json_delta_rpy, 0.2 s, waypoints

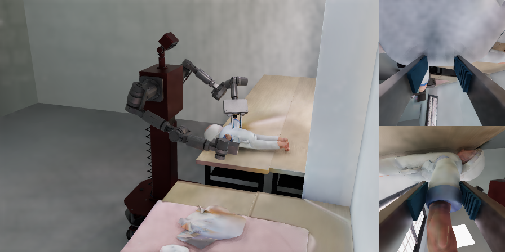R 438 -160 100, -11 99 -12, -99 -10 9, 45. L 450 23 126, 24 -57 -79, 92 39 0, 42. Base. Camera 867 -2043 888, -31 89 -34, 94 33 0

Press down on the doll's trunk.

{"right": {"position": {"x": -5.0, "y": 0.6, "z": 1.2}, "rotation": {"roll": -0.5, "pitch": -0.3, "yaw": -2.6}, "grip": 0.07}, "left": {"position": {"x": 0.0, "y": 0.0, "z": -0.1}, "rotation": {"roll": 0.0, "pitch": 0.1, "yaw": -0.1}, "grip": 0.54}, "base": {"forward": 0.0, "left": 0.0, "turn_left": 0.1}}
